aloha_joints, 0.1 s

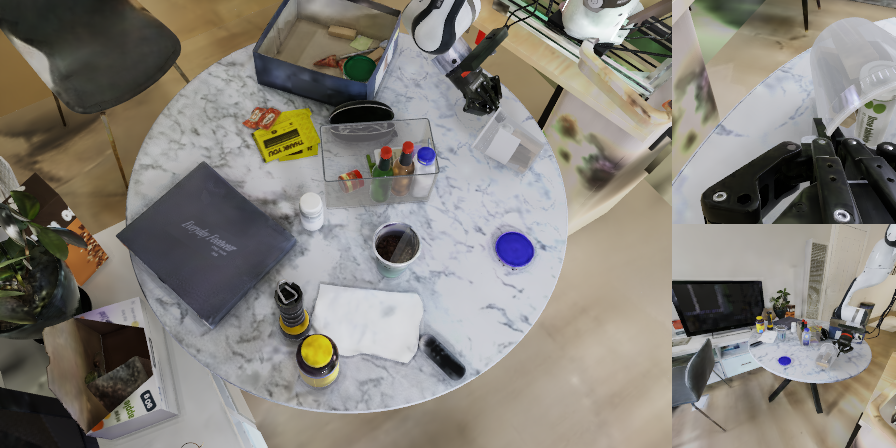R joints -17 36 -6 -132 57 111 7, 355 24 62, -13 86 -50, 99 14 -2, 5. Camera 1200 360 1094, -30 -33 -89, -74 67 0
[-0.295, 0.634, -0.109, -2.303, 0.997, 1.944, 0.124, 0.05]

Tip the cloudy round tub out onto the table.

[-0.310, 0.647, -0.090, -2.295, 1.030, 1.927, 0.079, 0.00]
